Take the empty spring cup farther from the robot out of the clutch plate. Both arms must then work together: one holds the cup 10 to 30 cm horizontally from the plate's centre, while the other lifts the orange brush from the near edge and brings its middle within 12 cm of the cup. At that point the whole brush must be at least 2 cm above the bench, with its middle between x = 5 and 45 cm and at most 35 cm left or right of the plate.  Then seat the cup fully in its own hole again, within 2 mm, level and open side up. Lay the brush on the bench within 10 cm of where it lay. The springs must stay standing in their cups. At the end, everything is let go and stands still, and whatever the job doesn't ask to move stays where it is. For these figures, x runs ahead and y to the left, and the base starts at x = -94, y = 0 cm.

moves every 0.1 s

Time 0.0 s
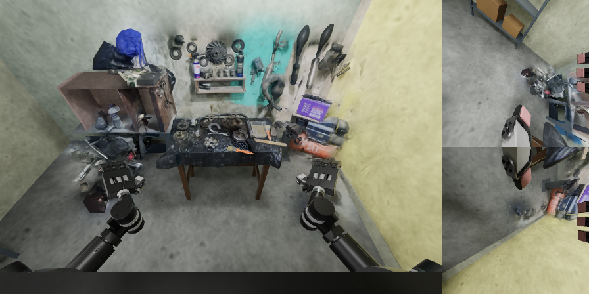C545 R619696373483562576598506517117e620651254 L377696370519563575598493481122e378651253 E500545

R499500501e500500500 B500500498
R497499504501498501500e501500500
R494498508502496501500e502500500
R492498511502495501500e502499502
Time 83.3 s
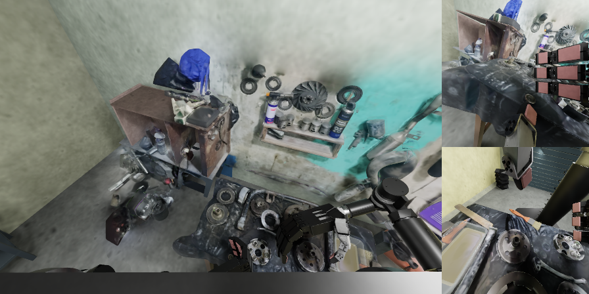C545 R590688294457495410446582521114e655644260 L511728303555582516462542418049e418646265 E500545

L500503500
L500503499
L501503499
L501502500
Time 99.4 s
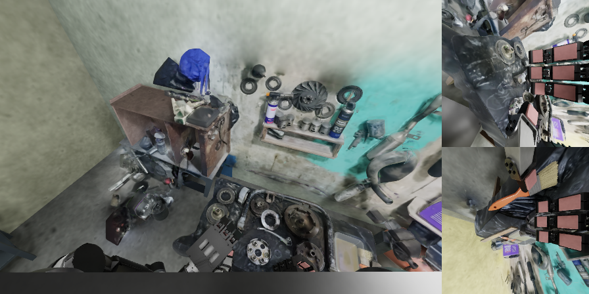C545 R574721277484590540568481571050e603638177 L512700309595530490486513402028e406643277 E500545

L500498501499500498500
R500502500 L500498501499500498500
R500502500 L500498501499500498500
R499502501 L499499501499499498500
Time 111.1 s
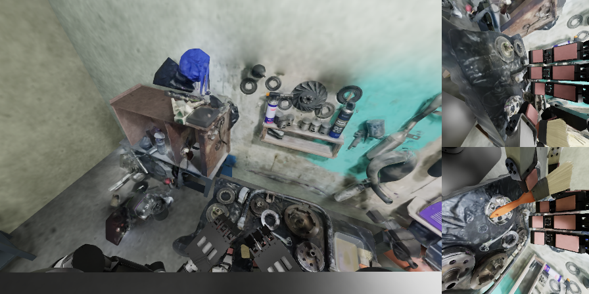C545 R532697300411540523520489597034e635653211 L512698310597523490487510401028e406643277 E500545

R498500501501499501500
hold
Re496500496
Re496500495
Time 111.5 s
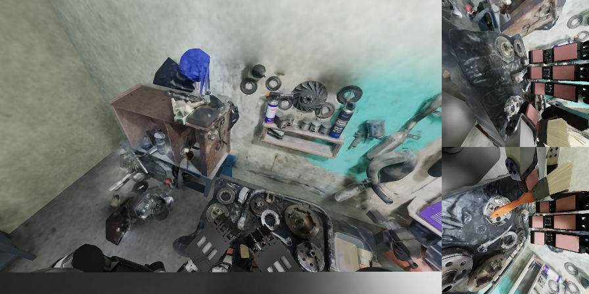C545 R532697301411539522519488597034e635653211 L512698310597523490487510401028e406643277 E500545

hold
hold
hold
hold
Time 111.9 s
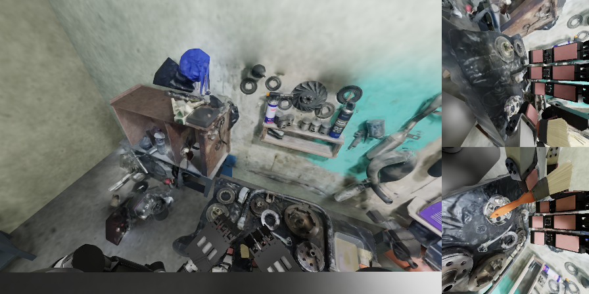C545 R532697301411539522519488597034e635653211 L512698310597523490487510401028e406643277 E500545

hold
hold
hold
R502501499
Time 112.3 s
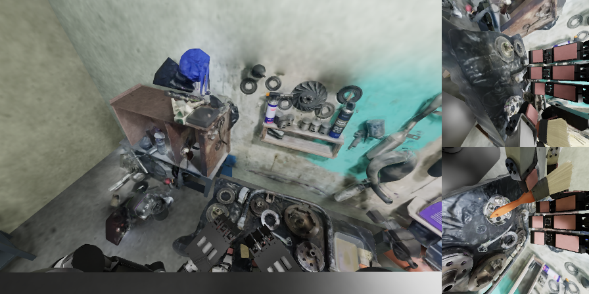C545 R532697301411539522519488597034e634653211 L512698310597523490487510401028e406643277 E500545

R504501498
R508502497499503497500
R512502496498506495500
R512502495497506495500
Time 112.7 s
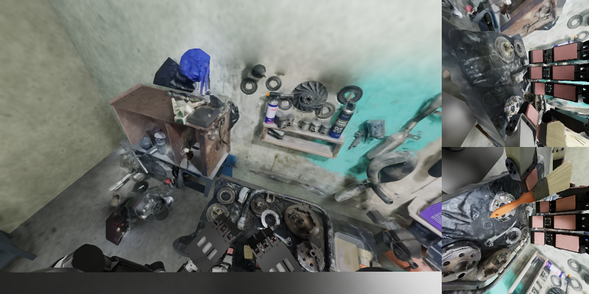C545 R536698299415545526524488596034e634652206 L512698310597523490487510401028e406643277 E500545

R512502495497506494500
R507501496498503496500
R506504495498503497500 L500503499501500502500
R510506495498504496500 L500506498503500505500
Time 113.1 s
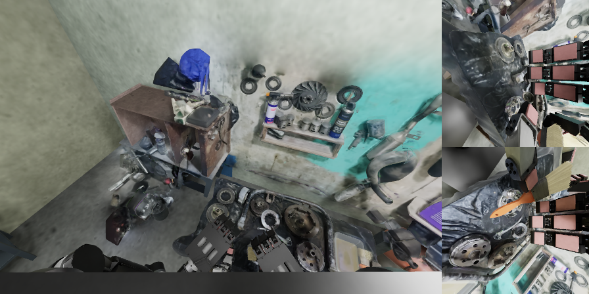C545 R539698298419551530529489595034e633650200 L512698310597524490487511401028e406643277 E500545

R510506494498504496500 L500507497504501505500
R511507494498505495500 L500507497503501505500
R508506495498504497500 L500505498502501505500
R507505495498504497500 L500505498503501504500
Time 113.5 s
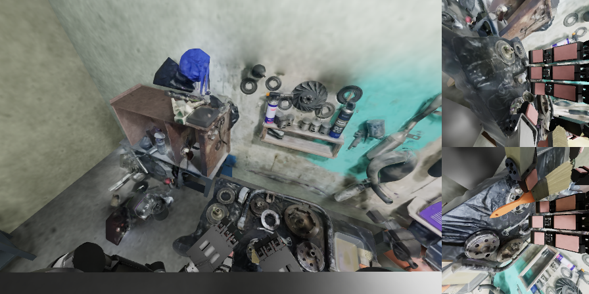C545 R544701295426558534535490593034e631648194 L512701309594533491485515402028e406643278 E500545

R510506495498504495500 L500507499504501505500
R510507494498504496500 L501507497503501506500
R510507494498505496500 L500507498503501505500
R508505495498504496500 L500506498503501504500
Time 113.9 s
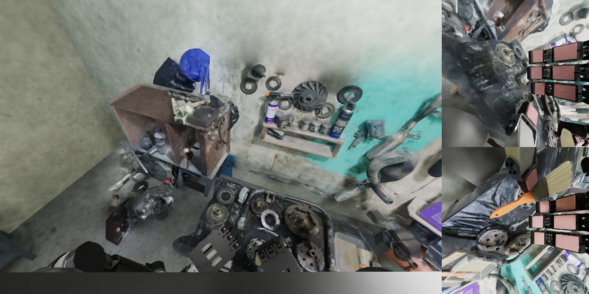C545 R549704293432564537540490591034e628645189 L511704308591541491482519403028e407643278 E500545

R508506495498503496500 L500506498503501505500
R510507495498504496500 L500507498503501505500
R510507494498505496500 L500507498504501505500
R510507494498505495500 L501507497504501505500
